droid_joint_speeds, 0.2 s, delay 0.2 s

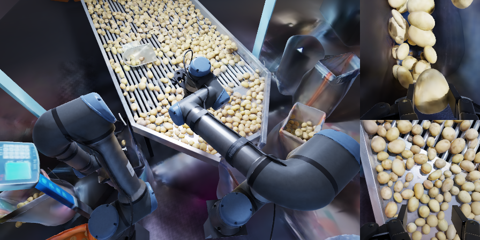R joints -59 -83 -112 -59 88 -17, 497 -119 268, 26 11 -96, 71 -69 11, 58. L joints -63 -122 -139 -9 90 9, 399 307 -115, -1 0 -100, 29 -96 0, 43. Camera -132 -37 1064, 55 -4 -83, -9 -100 -1

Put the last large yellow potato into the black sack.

[0.13, -0.65, 0.44, -0.03, 0.06, -0.62, 0.46, 0.00, -0.44, 0.12, 0.31, 0.00, 0.00, 0.96]
